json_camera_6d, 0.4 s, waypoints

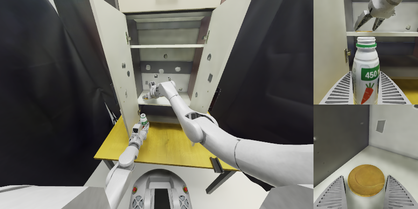R -85 -79 876, -37 5 93, 90 -25 37, 106. L -107 156 724, 10 -35 93, 100 5 -8, 64. Base. Camera 754, -1 -84 -55
{"right": {"position": [-0.085, -0.079, 0.876], "rotation": [-0.251, -0.967, -0.043, 0.895, -0.249, 0.369], "gripper": 0.106}, "left": {"position": [-0.107, 0.156, 0.724], "rotation": [0.018, -0.936, -0.352, 0.995, 0.051, -0.084], "gripper": 0.064}, "base": [0.000, 0.000, 0.000]}

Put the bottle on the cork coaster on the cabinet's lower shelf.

{"right": {"position": [-0.035, -0.078, 0.798], "rotation": [-0.219, -0.970, -0.107, 0.904, -0.243, 0.352], "gripper": 0.108}, "left": {"position": [-0.097, 0.050, 0.677], "rotation": [0.000, -0.938, -0.347, 0.998, 0.021, -0.058], "gripper": 0.060}, "base": [0.000, 0.000, 0.000]}
